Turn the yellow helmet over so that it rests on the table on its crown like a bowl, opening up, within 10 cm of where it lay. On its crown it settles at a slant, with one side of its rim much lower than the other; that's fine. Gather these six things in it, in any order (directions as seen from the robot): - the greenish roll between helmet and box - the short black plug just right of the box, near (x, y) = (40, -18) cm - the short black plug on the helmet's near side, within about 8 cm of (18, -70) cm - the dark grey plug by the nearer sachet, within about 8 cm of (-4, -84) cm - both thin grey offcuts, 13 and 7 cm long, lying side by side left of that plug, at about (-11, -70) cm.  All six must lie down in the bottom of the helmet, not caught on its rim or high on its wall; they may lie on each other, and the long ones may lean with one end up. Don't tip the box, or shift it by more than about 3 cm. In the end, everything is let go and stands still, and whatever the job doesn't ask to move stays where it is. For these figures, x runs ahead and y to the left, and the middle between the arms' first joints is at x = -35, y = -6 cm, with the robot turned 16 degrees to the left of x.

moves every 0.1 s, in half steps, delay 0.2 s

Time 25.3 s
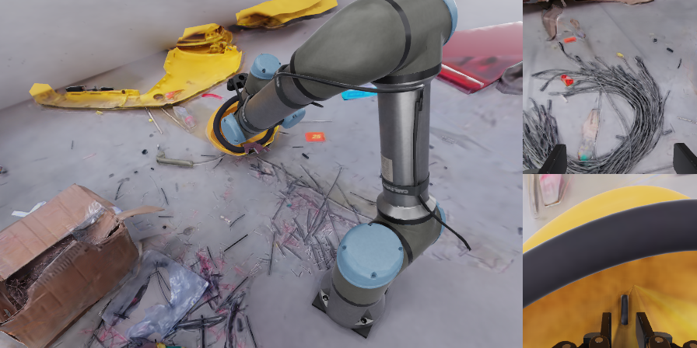C547 R481682475471590532584508553024 L360594220457586528557502582087

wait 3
R508500501499500498500
R528496503495500494500
R557492501493498488500
R584482500489498483500
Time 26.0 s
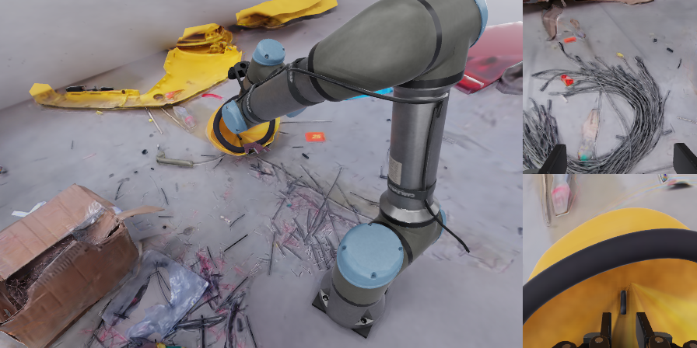C547 R483675474471590532584508553024 L360594220457586528557502582087

R609478493485496478500
R625470488481496476500
R634464476479496476500
R636458466477496477500
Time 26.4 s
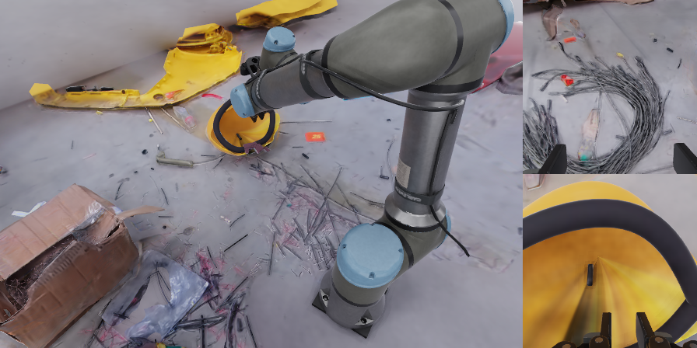C547 R499672473481595524584502554024 L360594220457586528557502582087

R633454456477494480500
R621456450476494483500
R601460451480496488500
R577466459483498491500
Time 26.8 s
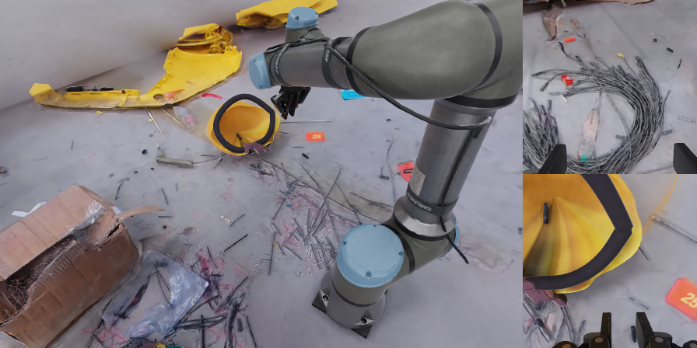C547 R523665466495599509582499557024 L360594220457586528557502582087

R550478473491498495500
R521488488
R506498498
hold
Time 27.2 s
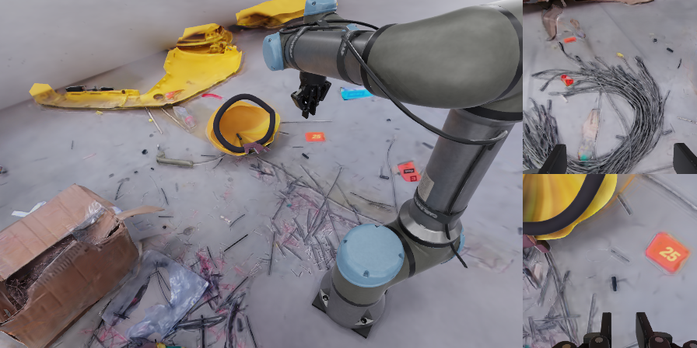C547 R536660460500600500581500559024 L360594220457586528557502582087

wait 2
R502518499500498500500
R499562498500492500500
R498614494500486500500
R497644487499482498500
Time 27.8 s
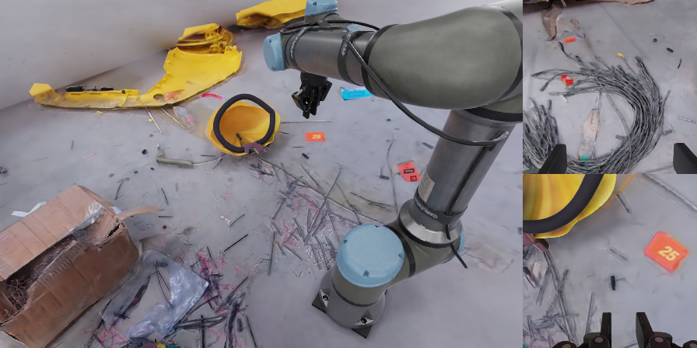C547 R537661460500600500580500559024 L360594220457586528557502582087

R501636479499484498500
R502596480498488501500
R501544489
R500512497
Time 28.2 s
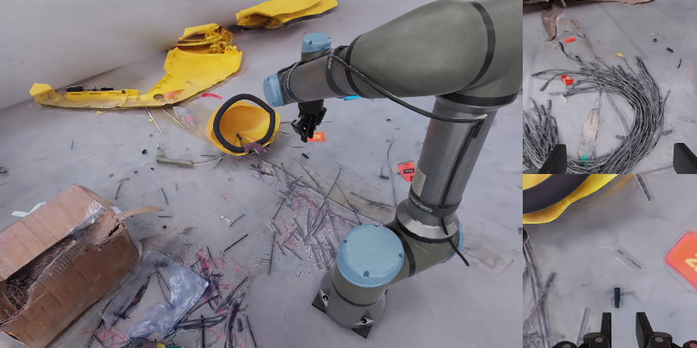C547 R537684457500600500574500567024 L360594220457586528557502582087

hold
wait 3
R498526501
R498574501
R499594498
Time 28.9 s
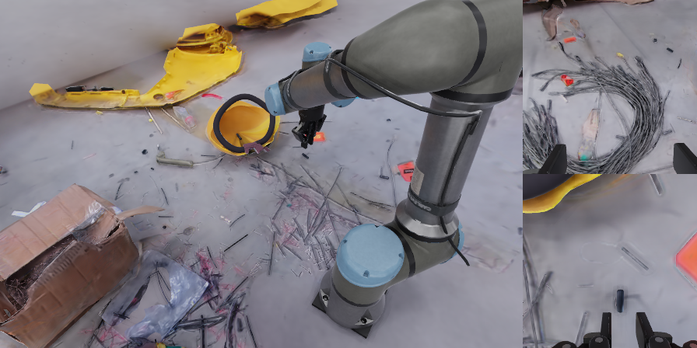C547 R537688457500600500573501568024 L360594220457586528557502582087

R500562497
R499518498
hold
hold
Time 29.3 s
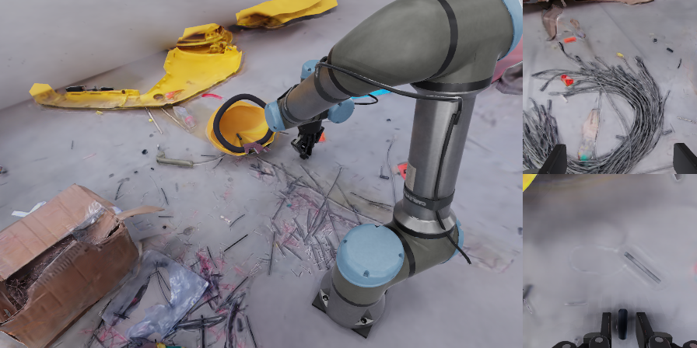C547 R537700457499600500573501568024 L360594220457586528557502582087

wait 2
R500498500502500499481
R500498500502502499481
R500500500500500500482
hold
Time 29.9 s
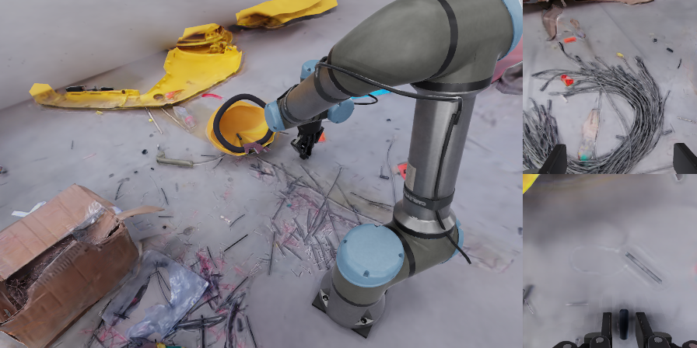C547 R537700457500600500573500568015 L360594220457586528557502582087

R500498500
R503494500
R503484500
R501474502
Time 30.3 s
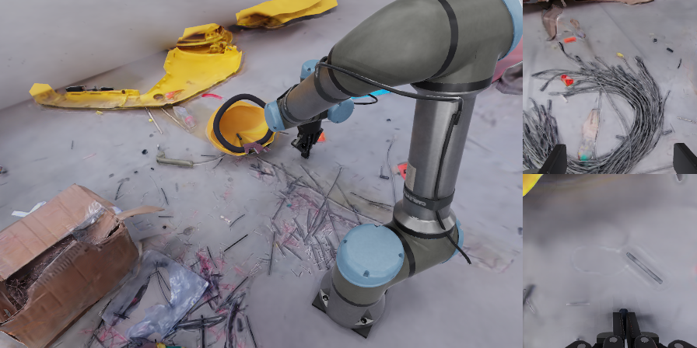C547 R536700457499600499573501568006 L360594220457586528557502582087

R500468503502502499494
R501466502502502499494
R501466502502502499494
R500476500
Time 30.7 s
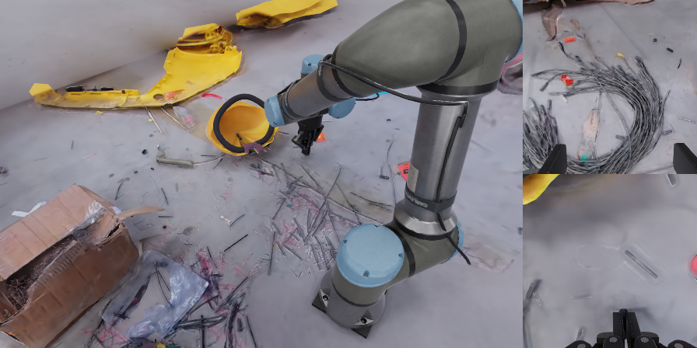C547 R537696457500600500573501568006 L360594220457586528557502582087

R498490501
hold
hold
hold
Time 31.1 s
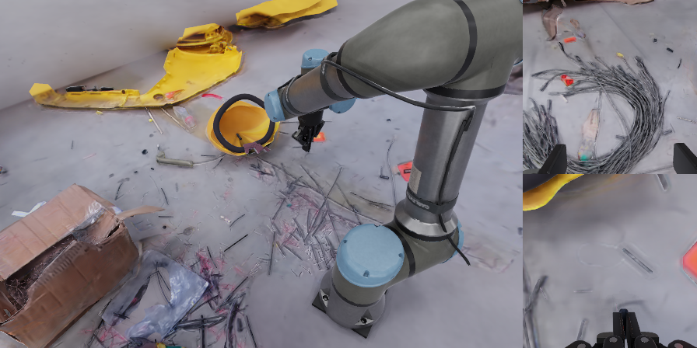C547 R537692457500600500574500568006 L360594220457586528557502582087

R474484513506492501494
R409446539524470504494
R323392560543444509494
R266352555556430512494
R267346531552434515494
R333384507537454511494
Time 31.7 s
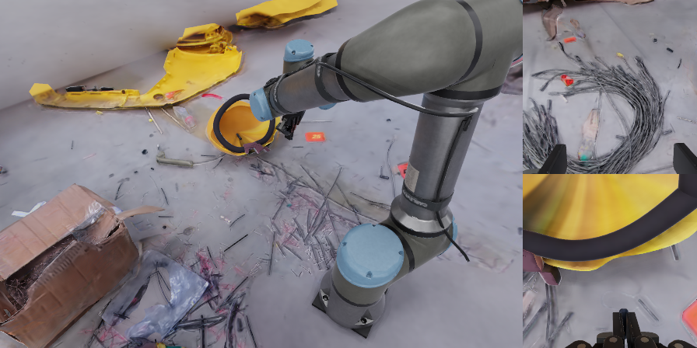C547 R516680464495598516557490581006 L360594220457586528557502582087

R420442499518478506494
R482484499506494501494
hold
hold
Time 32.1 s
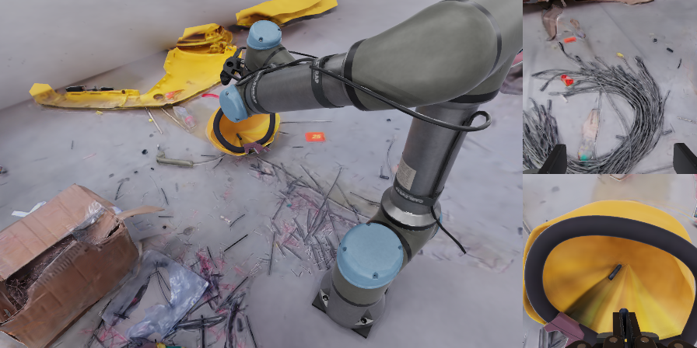C547 R489662466482593533535474590006 L360594220457586528557502582087

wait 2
R493516508
R481558528
R472614548
R469650558
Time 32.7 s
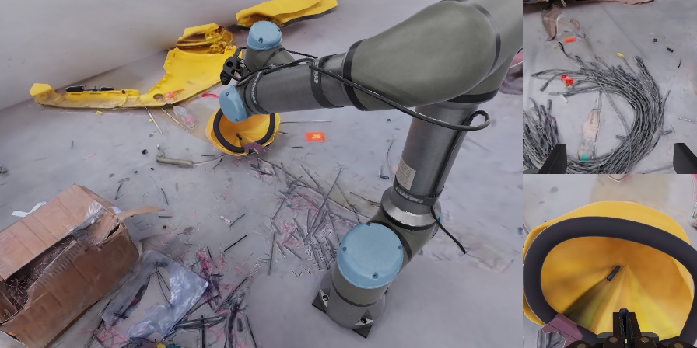C547 R489664467482592534535474590006 L360594220457586528557502582087

R478648550
R486608534
R497552515
R499514506
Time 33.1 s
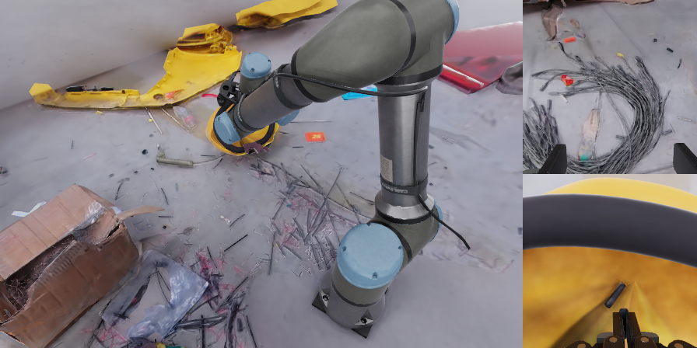C547 R484688476482592534535474590006 L360594220457586528557502582087

hold
hold
hold
R500500500500500500514
R500500500500500500512
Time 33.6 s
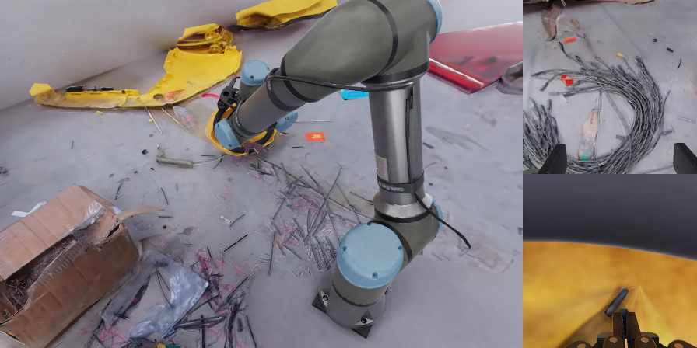C547 R484692477482592534535474590006 L360594220457586528557502582087

R502498499500500500513
hold
hold
hold
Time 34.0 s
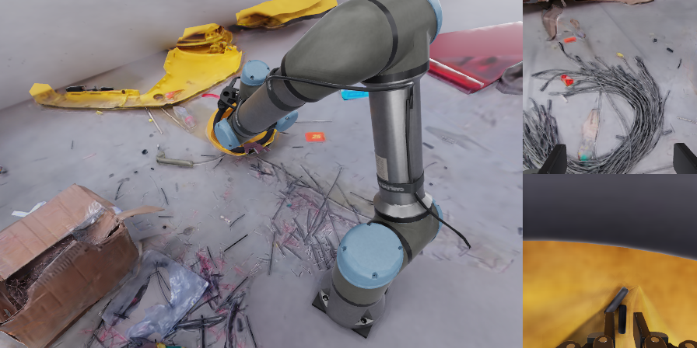C547 R484692477482592534535474590019 L360594220457586528557502582087

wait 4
R504466489
R517404466
R524378456
R515420470
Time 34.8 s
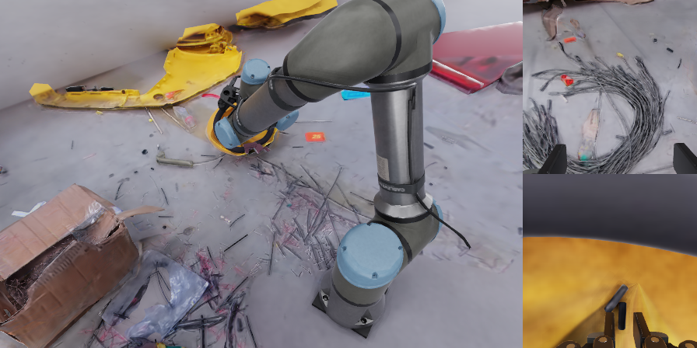C547 R485688476482592534535474590019 L360594220457586528557502582087

R504478492
hold
hold
hold
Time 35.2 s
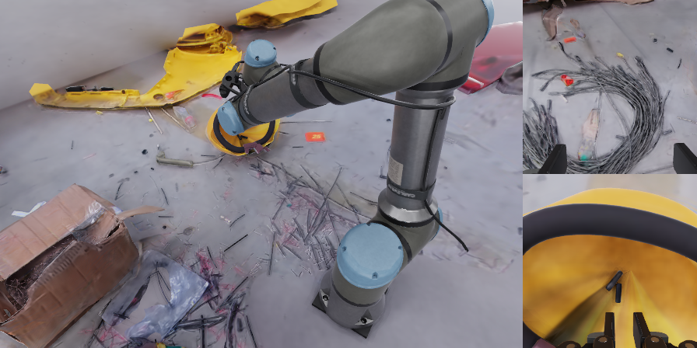C547 R487675471482592534535474590019 L360594220457586528557502582087

R515498503
R564492510498502494500
R636484515493504488500
R705476508486504483500
R751466492482504481500
R780462465478506482500
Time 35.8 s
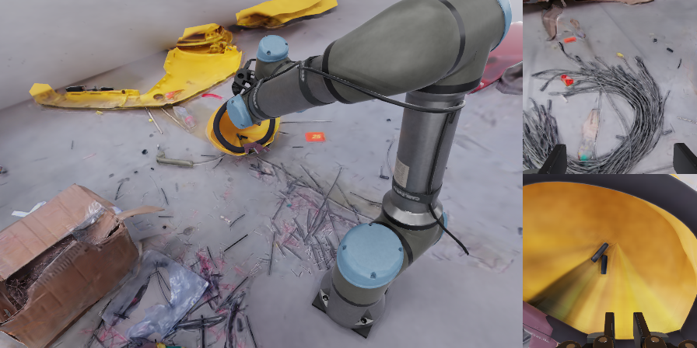C547 R502674473487594531535475590019 L360594220457586528557502582087

R789458430476506483500
R780458396474506490500
R752458370474504493500
R716464357475506497500
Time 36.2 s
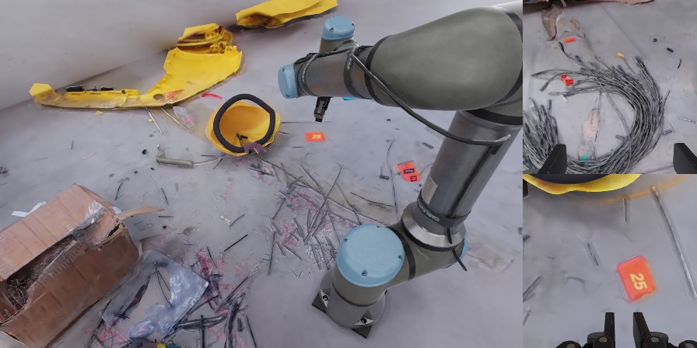C547 R553667465499598518536483592019 L360594220457586528557502582087

R669468362477504500500
R620476385482504504500
R569484423490502503500
R530492466
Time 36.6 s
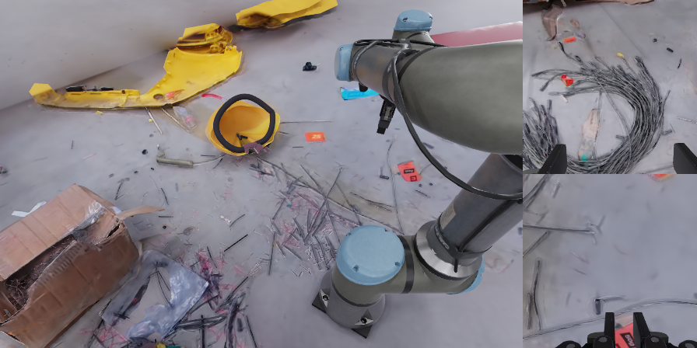C547 R590661440501600503538497592019 L360594220457586528557502582087

R507498489
hold
hold
hold
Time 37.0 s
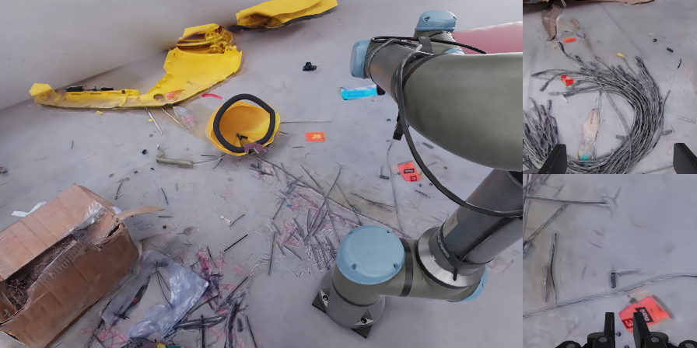C547 R596659433500600500539500592019 L360594220457586528557502582087

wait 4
R500516503
R502560503500498500500
R504612502
R507644492500494500500
R506636485
R505596483
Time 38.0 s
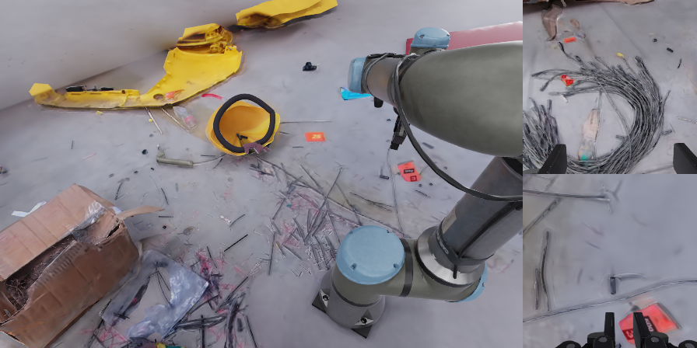C547 R597672434500600500538500593019 L360594220457586528557502582087

R503544490
R500510497
hold
hold
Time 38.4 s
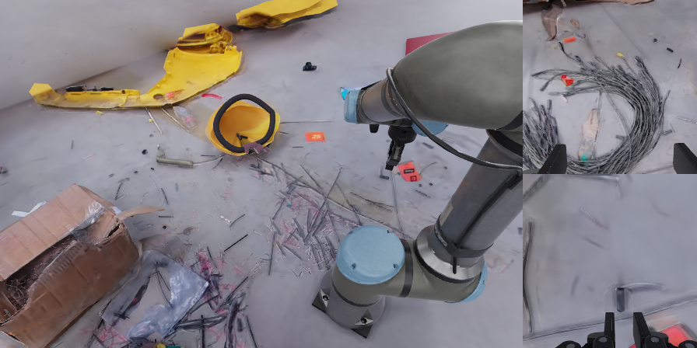C547 R597688431500600500536500593019 L360594220457586528557502582087

hold
R501526502
R501574502500496500500
R502594499
R500562497
R502518499
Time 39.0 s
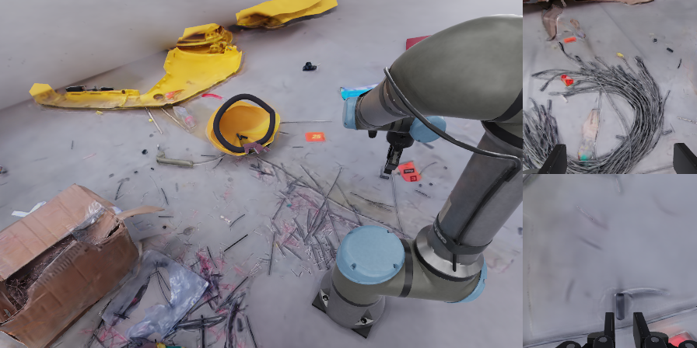C547 R598695431500600500535500594019 L360594220457586528557502582087

hold
hold
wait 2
R500500500500500500486
R498500501500500500486
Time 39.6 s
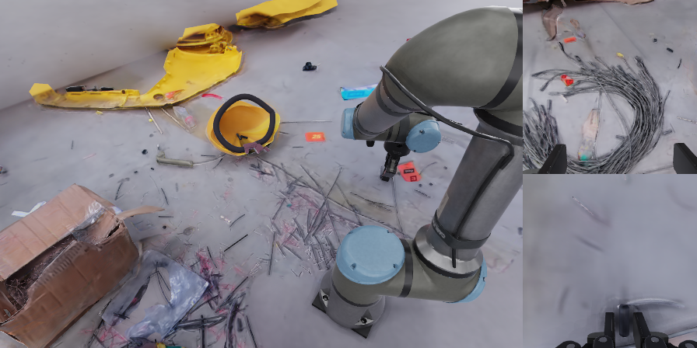C547 R598700431500600500535500594019 L360594220457586528557502582087

R500500500500500500487
hold
R500496500
R500494500
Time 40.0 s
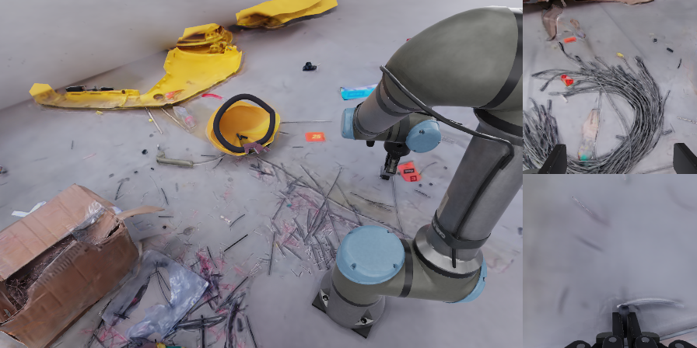C547 R598700431500600500535500594007 L360594220457586528557502582087

R501484502
R501476502
R501468502500500500493
R500466500500500500493
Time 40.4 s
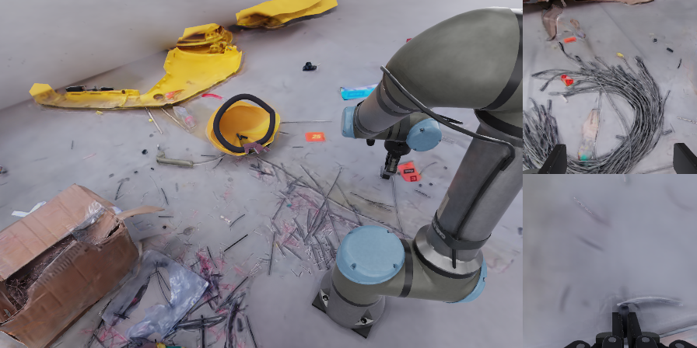C547 R598698431500600500535500594008 L360594220457586528557502582087

R500466500500500500493
R500478500
R500490500
hold
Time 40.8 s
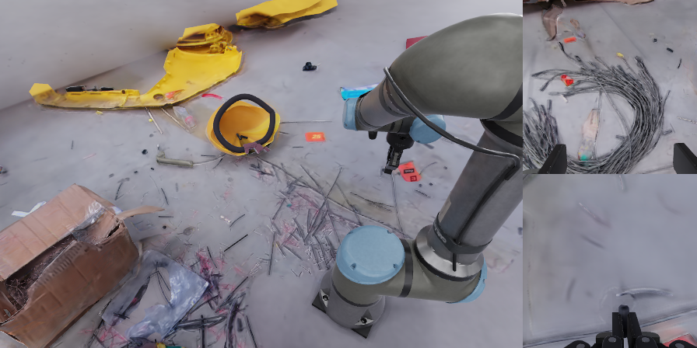C547 R598693431500600499535500594008 L360594220457586528557502582087

hold
R488498514503500500493
R453490550508500501493
R399480598517500505493
R338470633523500510493
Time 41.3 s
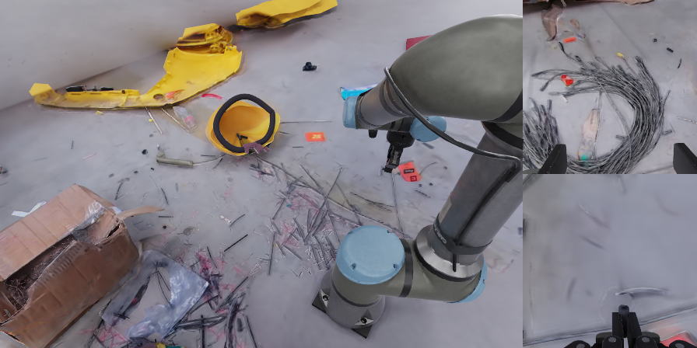C547 R597692433500600501535499594008 L360594220457586528557502582087

R282462650527500515493
R233454642527498522493
R316470587517498515493
R299466565515498519493
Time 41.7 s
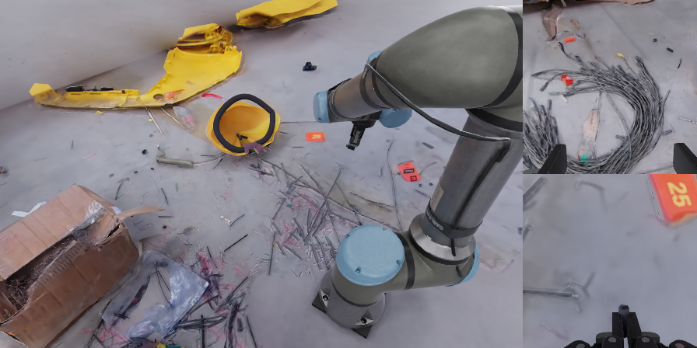C547 R566686456494599515535488593008 L360594220457586528557502582087

R266460552513498523493
R291464542512496521493
R309466516507496522493
R311466499506496523493
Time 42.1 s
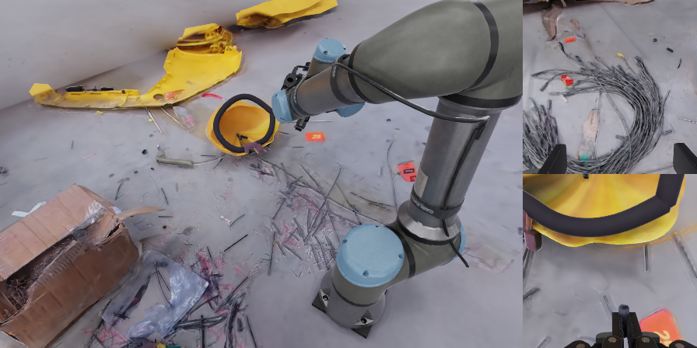C547 R525679469481595525536483592008 L360594220457586528557502582087

R275458492505496526493
R359476486502496516493
R437488491501498507493
R485498497
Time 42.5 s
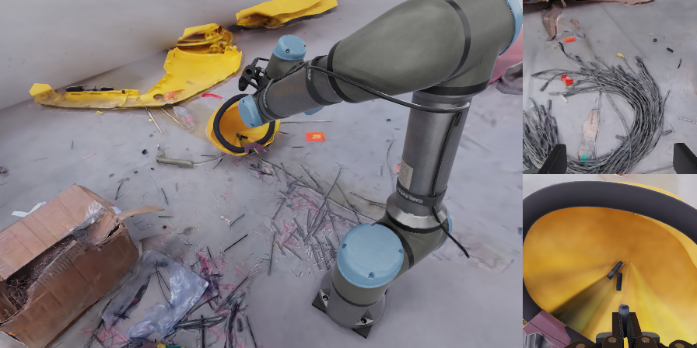C547 R491672470467590528536485592008 L360594220457586528557502582087

hold
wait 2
R487524510
R465578527
R448630541
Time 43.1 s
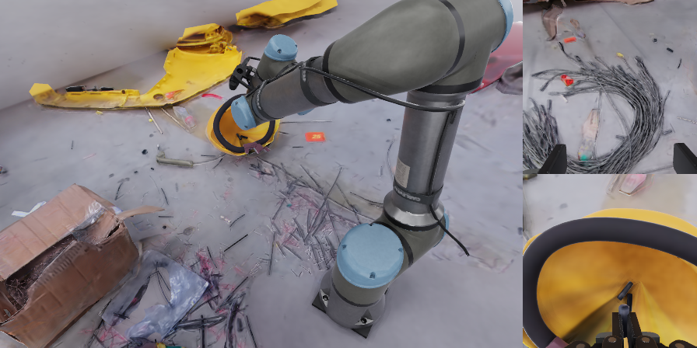C547 R486672469465589528536485592008 L360594220457586528557502582087

R453626534
R475570517
R492520503
hold
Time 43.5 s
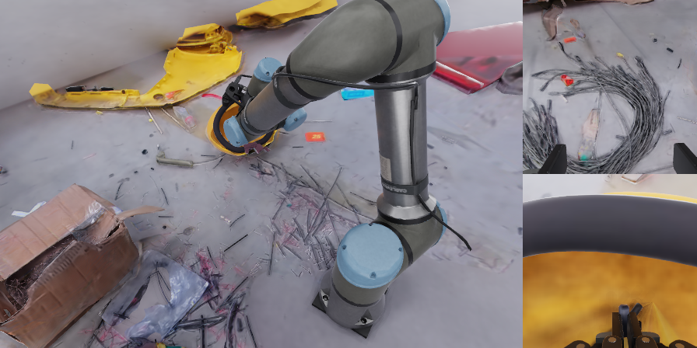C547 R479691475465589528536486592008 L360594220457586528557502582087

hold
hold
R502498499500500500514
R502498499500500500510
R502496499500500500511
